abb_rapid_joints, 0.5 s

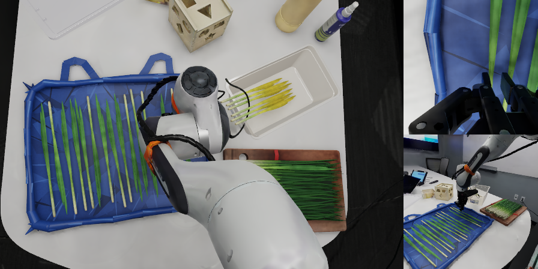R joints 13 37 -2 -108 3 145 0, 618 129 34, -1 0 -100, -15 99 0, 19. Camera 435 198 853, 17 -15 -97, -1 -99 15
MoveAbsJ [13.4,37.1,-1.7,-107.5,2.8,145.3,0.5], vmax, fine, tool0;
g_MoveTo 19.4;

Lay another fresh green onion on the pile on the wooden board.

MoveAbsJ [13.5,36.9,-1.9,-107.7,2.4,145.6,0.6], vmax, fine, tool0;
g_MoveTo 18.5;
